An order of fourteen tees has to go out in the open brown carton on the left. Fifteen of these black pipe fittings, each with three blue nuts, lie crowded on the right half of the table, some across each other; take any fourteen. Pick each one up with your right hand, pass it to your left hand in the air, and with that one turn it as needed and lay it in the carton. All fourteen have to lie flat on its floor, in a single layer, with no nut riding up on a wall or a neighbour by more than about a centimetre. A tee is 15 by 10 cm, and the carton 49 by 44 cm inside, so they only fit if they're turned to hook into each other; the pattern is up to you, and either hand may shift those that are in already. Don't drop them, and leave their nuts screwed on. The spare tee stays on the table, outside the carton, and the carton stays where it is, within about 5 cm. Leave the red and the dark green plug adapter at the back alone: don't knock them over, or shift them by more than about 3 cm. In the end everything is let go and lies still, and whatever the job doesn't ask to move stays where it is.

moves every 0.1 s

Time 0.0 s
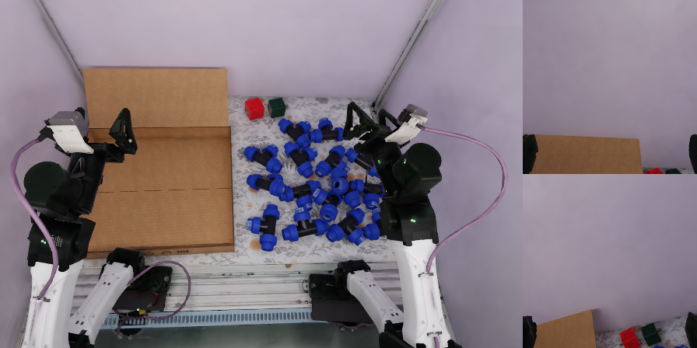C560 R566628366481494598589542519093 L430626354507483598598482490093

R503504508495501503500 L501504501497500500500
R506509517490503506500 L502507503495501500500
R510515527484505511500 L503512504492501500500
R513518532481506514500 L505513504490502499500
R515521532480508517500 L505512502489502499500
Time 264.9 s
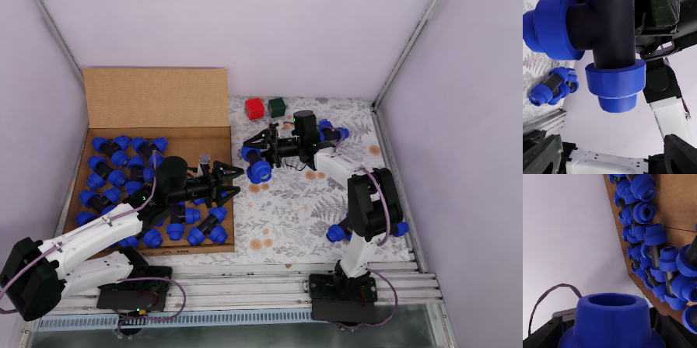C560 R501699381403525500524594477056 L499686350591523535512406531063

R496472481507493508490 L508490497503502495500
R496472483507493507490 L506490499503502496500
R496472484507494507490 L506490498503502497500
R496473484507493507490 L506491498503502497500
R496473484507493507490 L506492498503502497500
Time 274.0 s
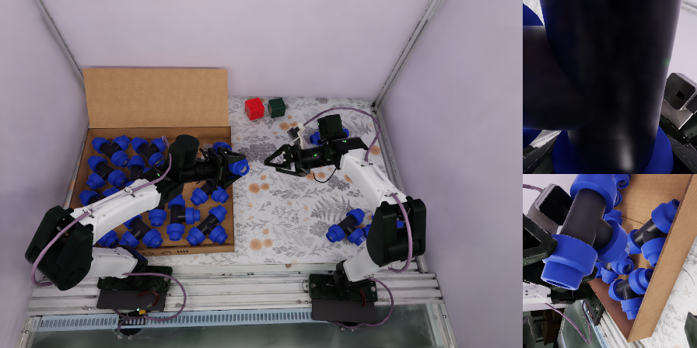C560 R520695367411546502545584530093 L500695367586535537513414550055

R515542469514485476500 L488516519486491510490
R517542468513484475500 L487514519486491510490
R518542468512483475500 L486514519486490510490
R520540468511482475500 L484516519485490510490
R521538468511481476500 L484517518485490510490
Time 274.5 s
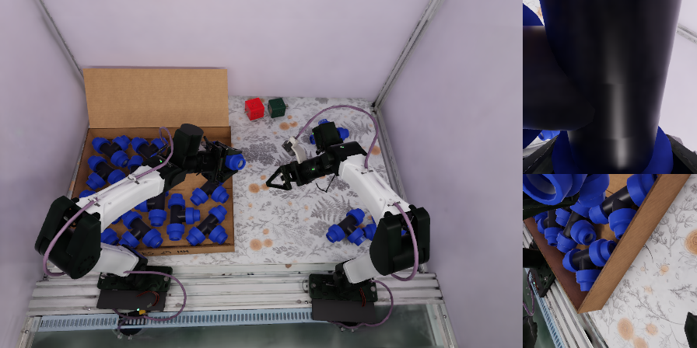C560 R524703358425567500555561557093 L496700374577551538517425564055

R523538468510481476500 L483517516485490510490
R524537468509480476500 L483517515485490511490
R526535469508479476500 L482516513485490511490
R527534470507478476500 L482516512485490511490
R529533470507477476500 L480517511485489511490
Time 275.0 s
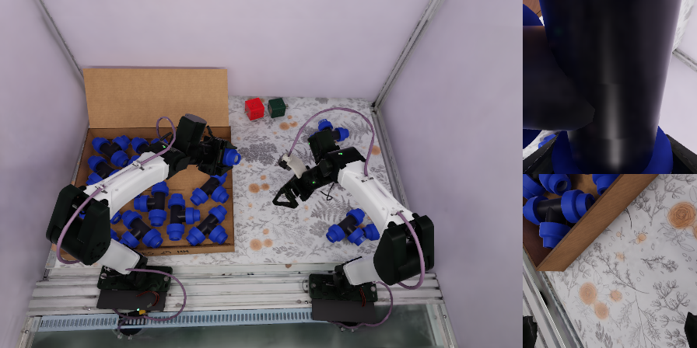C560 R529709351441581499551537578093 L492704379568564537518437576055

R529532469506477476500 L479518509484489512490
R531530469505476476500 L478519508484490512490
R531529470505476476500 L478518507484490512490
R533528471504476476500 L477518505484490512490
R534527471503475476500 L476518503483490513490
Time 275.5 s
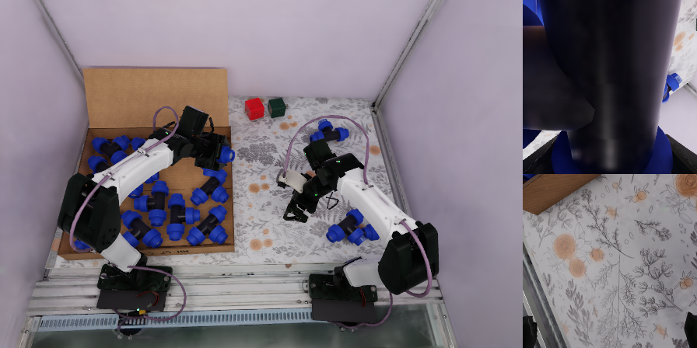C560 R536714345460591499534516592093 L487708384556576533516450585055

R535525473502475476500 L476518502483490513490
R536524474502474476500 L474518501483490513490
R537523474501474476500 L473518498483490513490
R537522474500474475500 L472518496483490514490
R538520475500474475500 L472517495482490514490
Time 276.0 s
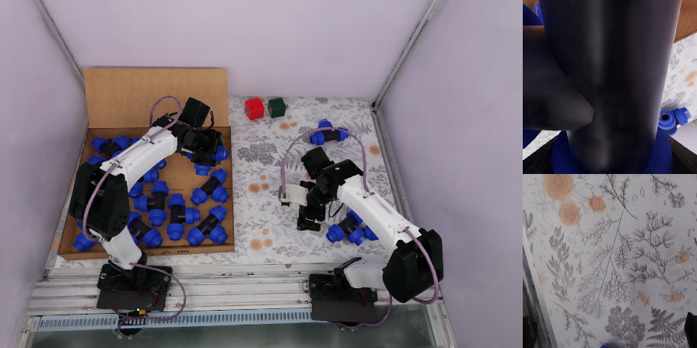C560 R543717340477597500513503599093 L482712386546585527514463592055

R538519476499473475500 L472516494482490514490
R540518477499473475500 L471517492482490514490
R540516478498473475500 L470517490481491515490
R540515479497473474500 L469516488481491515490
R540513480497473474500 L469515487481491516490
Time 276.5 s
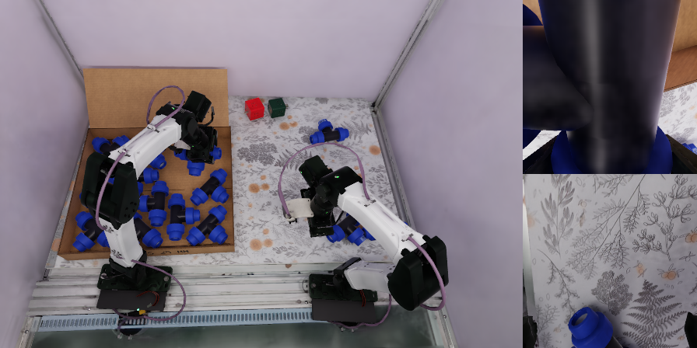C560 R552719337497600505481494598093 L476716388532593518510478597055

R541513481496473473500 L468515485481491516490
R542512482496473473500 L467515483480491516490
R541511483495474473500 L467515482480491516490
R539510484495476474500 L467514481480492516490
R535509485494480477500 L471512480482493514490
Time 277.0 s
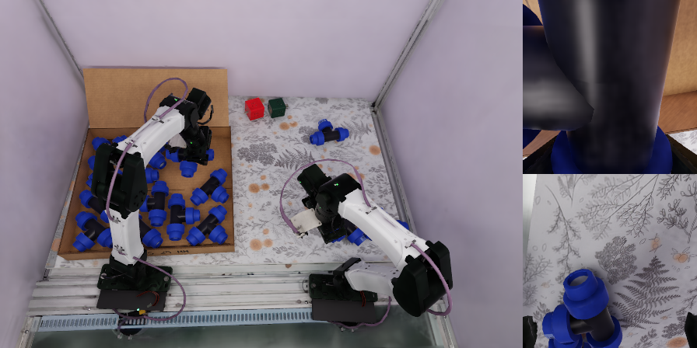C560 R560721335514598511455496589093 L469719389520598507504492600055

R532510487493483479500 L474510480484494512490
R530511488493486481500 L477510480486495511490
R529512488493487482500 L478510481487495510490
R528512488493488482500 L479511482487495510490
R527511489494489483500 L479511483487495510490
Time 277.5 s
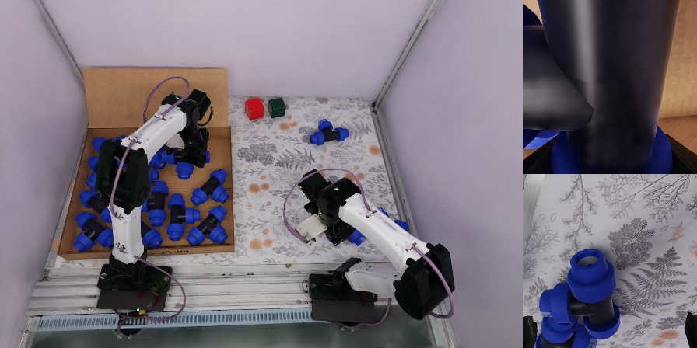C560 R565722334523596514443502582093 L466722388515599501502498600055

R524511490494490484500 L479509483488495509490
R521510491494492486500 L481506483489496508490
R518508491494494488500 L483503483490497507490
R516507491495496489500 L484503483490497507490
R516507490494497490500 L485503483490497507490
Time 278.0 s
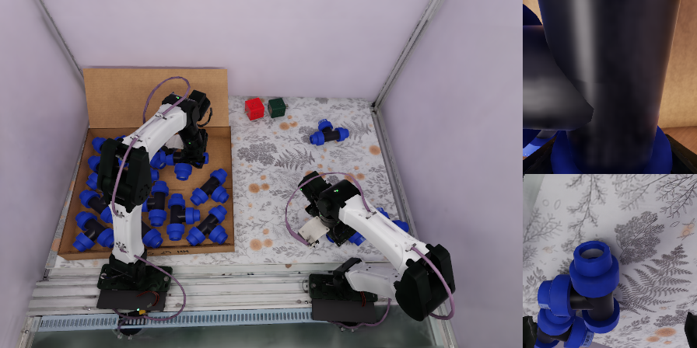C560 R567723334526595515439504579093 L465724388513599499501501600055

R516507490494497490500 L485503483490497507490
R514506491494497491500 L487503484491497506490
R511504493495498493500 L489501485492498505490
R507502494496499495500 L493500487494499503490
R504501496498500497500 L496499490496500502490
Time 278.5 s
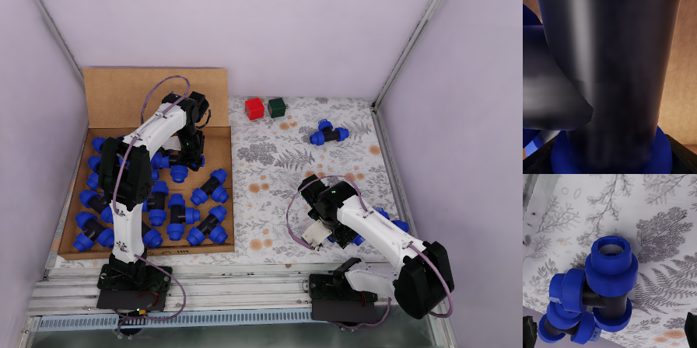C560 R570724333533594512437512577093 L462724385508599494498506600055

R502500497 L498500493
L499500496
hold
hold
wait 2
R501506502500500501494 L502505500
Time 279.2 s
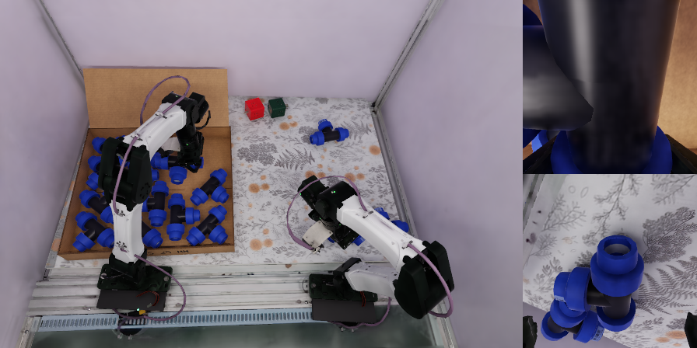C560 R571724332534593511437514576093 L461724384507599491498509600055

R502512503500500501494 L503511500
R504519505501499501495 L503516500
R504521509 L504520501
R505522511503499502500 L504521503
R504520513503499503500 L505521504
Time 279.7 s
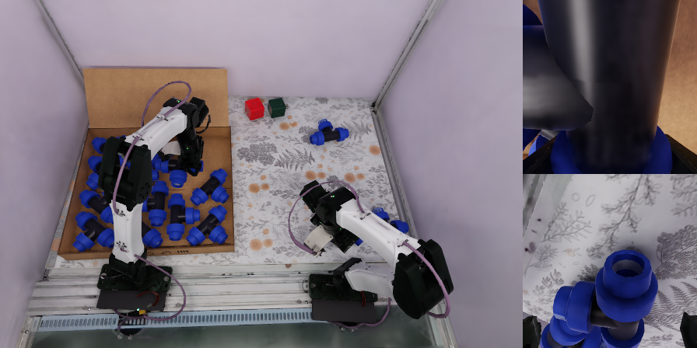C560 R573732331535593509437516576087 L461729383507599491498510600055

R504519513503499503500 L505522504
R503519514503498502500 L504524504
R503519513503498502500 L504525503
R503519513503498502500 L504525503
R502512512504499502500 L504519503
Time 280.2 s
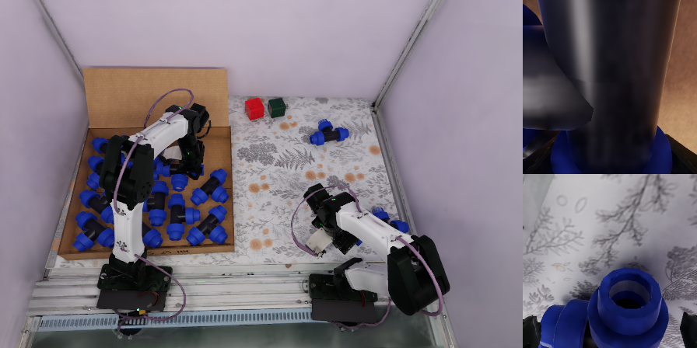C560 R576739332535593509437517576087 L461735383507599491498509600055

R501510512504499502500 L504518504
R501509512504499502500 L504517503
R502510510503499501500 L504518502
R502508509 L503516501
R501507509503499501500 L503515501
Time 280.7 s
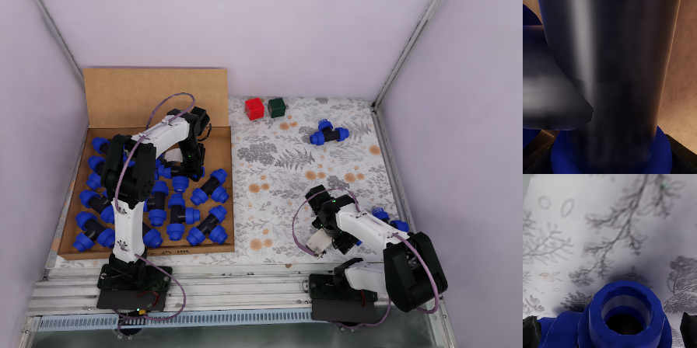C560 R577743333534593510436515576087 L461739383507599492498509600055

R502507510503499501500 L504514501
R503508509 L503516501
R503508509 L503516501
R502505509 L503514500
R501503509503500501500 L503511500
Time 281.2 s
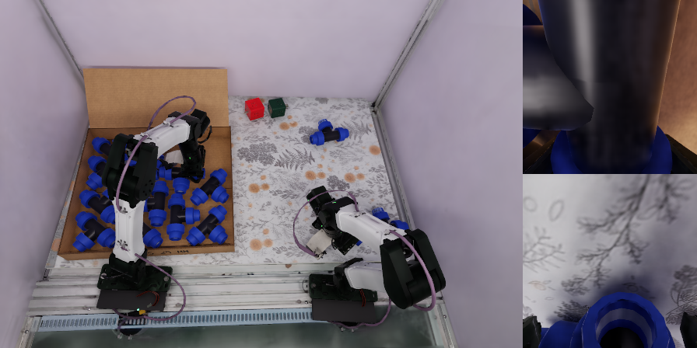C560 R577745333534594510436515575087 L461742383507599492498508600055

R500501508 L503508500
R500500507 L503507500
R501500506 L503507500
R501500505 L502507500
R501500505 L502505499
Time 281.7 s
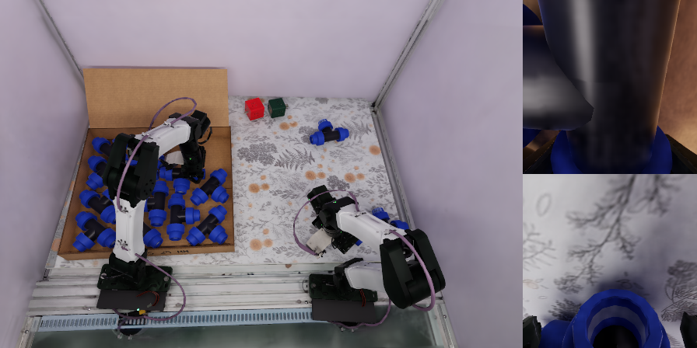C560 R577745334533594511436513576087 L461743384507599492498508600055

R500500503 L501502500
R500500502
hold
hold
hold
hold
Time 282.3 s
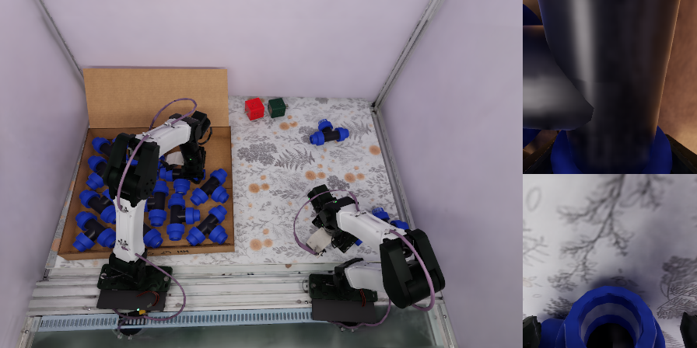C560 R577745335533594512436513576087 L461744384507599492498508600055

R500500500500500500460 L501499500499500499514
R500500500500500500460 L501499500499500499508
R500500500500500500467 L501499500499500499507
R500500500500500500485
R500500500500500500486
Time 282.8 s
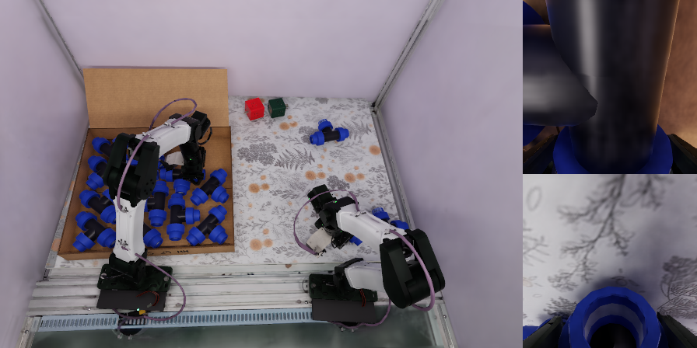C560 R577745335533594512436513576056 L461744383507599491498509600063

R500500500500500500486
hold
R500493500 L500485501
R500487500 L498470502
R500476500 L499454502501503497500
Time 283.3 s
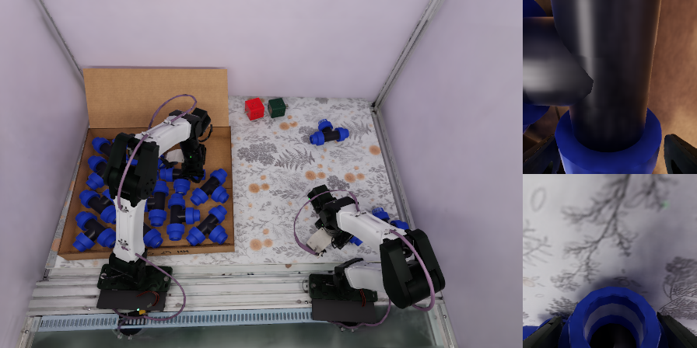C560 R578745334534593511436514576056 L462740385507599491498509600063

R500466501 L500444500501506495500
R498458504 L503449495502512491500
R499455503 L506454492505517487500
R493462502501504505490 L510462490507521484500
R487468503502508510490 L513468491509523482500
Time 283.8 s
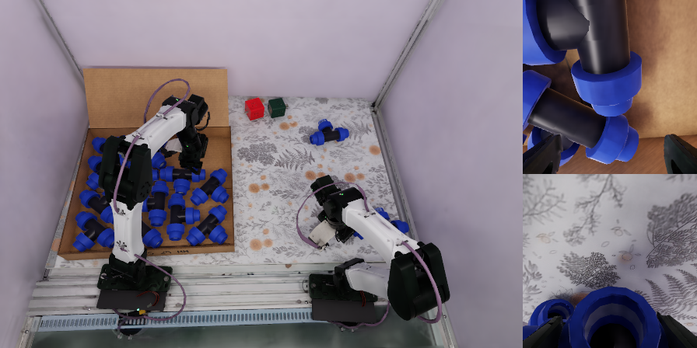C560 R576733337532594513436511576056 L465727385517598492513506599063

R479477505504512515490 L514474492510524482500
R475482508505515518490 L514479491510524482500
R471486511506517520490 L515480495512524481500
R469487513507518521490 L516479497514524481500
R467487516507518522490 L517478498516523480500
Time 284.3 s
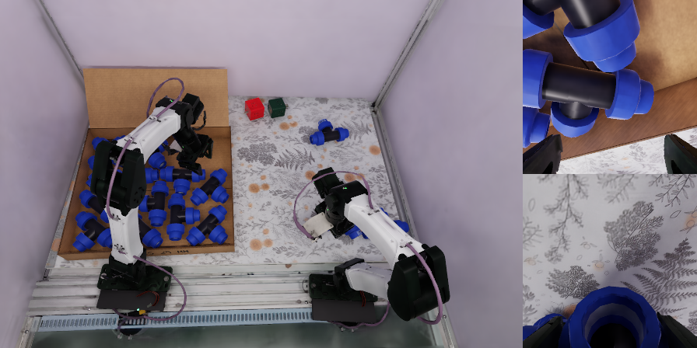C560 R570729338517598513448498585056 L470722381533594491538496592063

R465488518507518523490 L517478498518523480500
R464487521507518524490 L517478498519523480500
R462486524507518525490 L517477499520523480500
R461484525507518525490 L516477499521523480500
R460482526506517525490 L516478499522523480500
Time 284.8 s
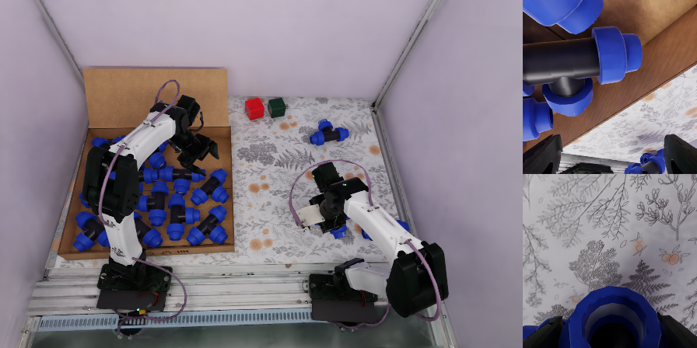C560 R560728342499599514467487593056 L475718378548587493557475578063

R459480526506517526490 L516477498523522480500
R459479526505517527490 L516476499524522480500
R459477526505516528490 L516476499524522480500
R458475526504515528490 L515475499525521480500
R457473527504515529490 L514476498526521481500
